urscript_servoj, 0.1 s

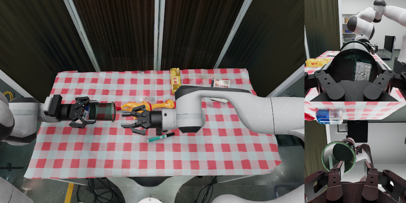R joints -57 64 73 -141 69 148 -22, 396 110 178, -4 100 -1, -100 -4 1, 40. L joints 30 29 2 -126 -63 76 113, 433 247 179, 3 -100 0, -100 -3 0, 81. Camera 106 -9 867, 49 1 -87, 2 -100 0
servoj([-1.0029, 1.1242, 1.2807, -2.4641, 1.1958, 2.5852, -0.3891]) # right
rq_move(135) # right
servoj([0.5238, 0.5033, 0.0431, -2.1943, -1.0922, 1.3326, 1.9758]) # left
rq_move(12) # left

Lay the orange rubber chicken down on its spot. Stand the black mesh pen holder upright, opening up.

servoj([-0.9889, 1.1507, 1.2829, -2.4556, 1.2197, 2.6030, -0.4173]) # right
rq_move(131) # left
